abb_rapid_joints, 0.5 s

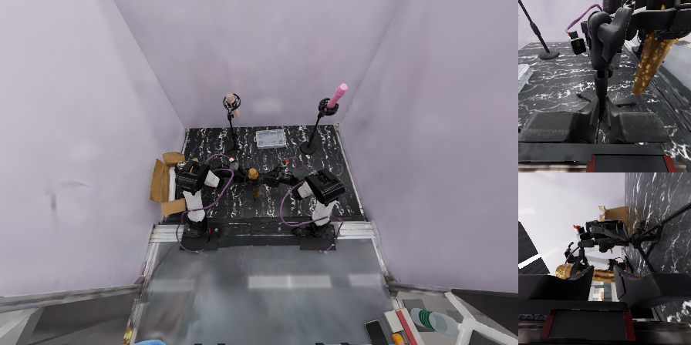R joints 25 102 22 80 -45 96, 249 -23 148, 33 94 -2, -11 2 -99, 44. L joints -16 113 34 78 79 1, 276 53 97, -9 -100 0, -100 9 1, 13. Camera -197 -22 977, 50 2 -87, 1 -100 -2
T_ROB_R: MoveAbsJ [25.4,102.1,21.9,79.8,-45.0,96.1], vmax, fine, tool0;
T_ROB_R: g_MoveTo 43.9;
T_ROB_L: MoveAbsJ [-16.5,112.9,34.0,77.9,79.4,0.6], vmax, fine, tool0;
T_ROB_L: g_MoveTo 13.4;

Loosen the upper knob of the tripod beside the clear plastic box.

T_ROB_R: MoveAbsJ [33.1,106.2,22.7,83.4,-30.6,113.6], vmax, fine, tool0;
T_ROB_R: g_MoveTo 43.6;
T_ROB_L: MoveAbsJ [-16.8,113.9,32.4,74.0,79.5,0.3], vmax, fine, tool0;
T_ROB_L: g_MoveTo 0.0;
